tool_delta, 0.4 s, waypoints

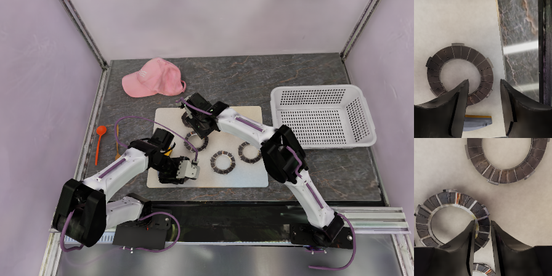R -77 904 486, -33 87 37, 73 -1 68, 20. L -164 910 305, 48 87 -8, -18 1 -98, 40. Camera 945, -6 89 45, 100 6 0

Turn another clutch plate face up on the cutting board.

R497500501500499500480 L500502502498500500501
